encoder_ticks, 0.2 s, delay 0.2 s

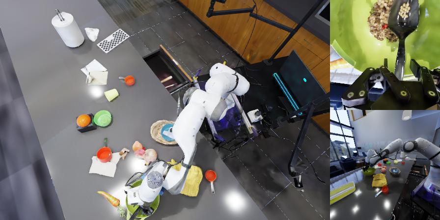R joints 32 54 9 -66 -12 149 6, 696 543 80, 37 28 -88, -61 79 0, 48. Camera 537 491 1119, -11 -42 -90, -97 26 0
2410,2659,2154,1298,1916,3739,2114,48

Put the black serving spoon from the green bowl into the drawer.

2411,2667,2153,1311,1916,3734,2113,5
